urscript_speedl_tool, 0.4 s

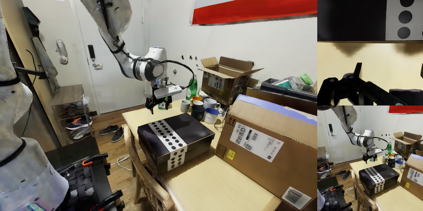R 17 381 624, 5 100 5, -89 7 -44, 86. Camera 539, 2 48 88, 100 -3 0

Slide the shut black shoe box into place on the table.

speedl(in_tool([0.047, 0.033, -0.188, 0.01, 0.01, 0.00]), a=5)
rq_move(0)
